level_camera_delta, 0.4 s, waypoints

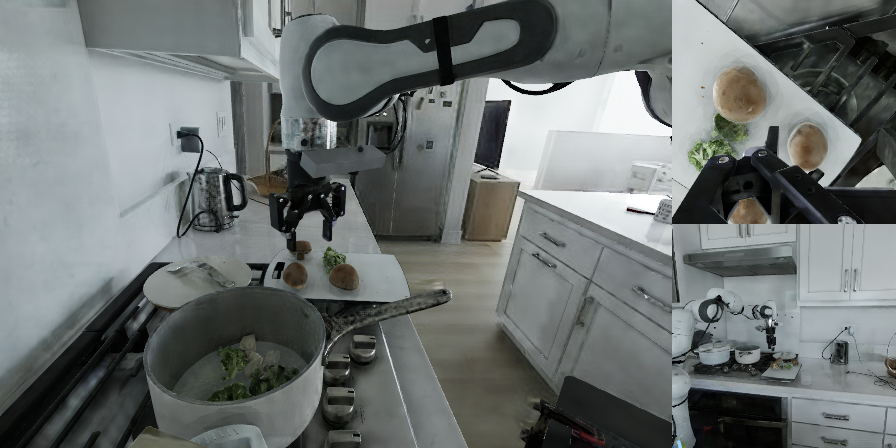R -35 240 537, 3 100 2, -78 4 -62, 72. Camera 408, 2 35 94, 100 -5 0

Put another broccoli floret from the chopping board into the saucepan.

R554545638498498504501
